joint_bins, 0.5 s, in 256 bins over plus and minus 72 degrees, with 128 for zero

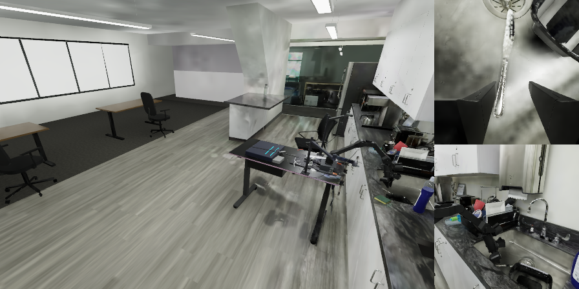R joints 1 141 96 -29 16 29, 507 -39 66, 27 -26 -92, -51 -85 9, 45. Camera -90 -2142 1143, -45 80 -40, 87 49 0

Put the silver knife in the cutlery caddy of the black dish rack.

126 141 137 134 124 127 116
